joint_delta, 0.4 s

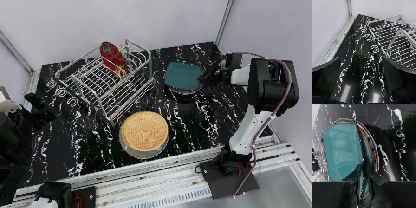R joints -19 105 53 10 -27 34, 436 -353 59, 78 20 -59, -33 -68 -66, 9. L joints -19 26 41 -25 -34 -12, 230 324 281, 95 26 -15, 28 -95 10, 87. Camera -120 2 716, 56 -11 -82, -20 -98 0

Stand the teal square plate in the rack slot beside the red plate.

R499456544405505483491
